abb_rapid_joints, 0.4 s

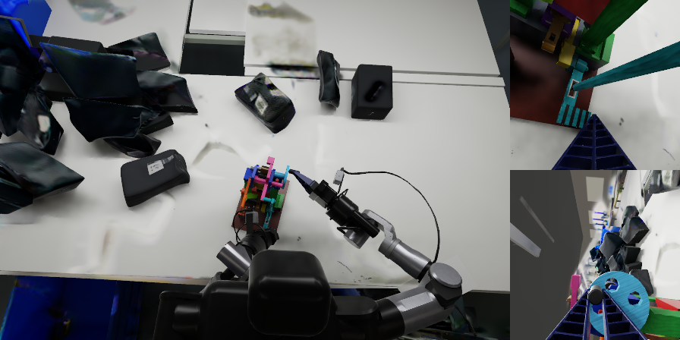R joints -35 -74 52 -111 -55 -25 4, 461 -95 287, 68 73 7, 12 -2 -99, 16. L joints -1 7 -39 -135 176 -81 -140, 307 -26 88, 58 -38 -72, 3 -87 49, 0. Camera 55 48 1298, 38 0 -93, 4 -100 2
T_ROB_R: MoveAbsJ [-34.6,-73.7,52.5,-111.1,-54.6,-25.3,3.8], vmax, fine, tool0;
T_ROB_R: g_MoveTo 15.8;
T_ROB_L: MoveAbsJ [-0.6,6.6,-39.1,-134.6,176.1,-81.1,-140.1], vmax, fine, tool0;
T_ROB_L: g_MoveTo 0.0;

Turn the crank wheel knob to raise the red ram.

T_ROB_R: MoveAbsJ [-37.5,-70.4,56.9,-103.8,-50.4,-28.4,7.3], vmax, fine, tool0;
T_ROB_R: g_MoveTo 10.3;
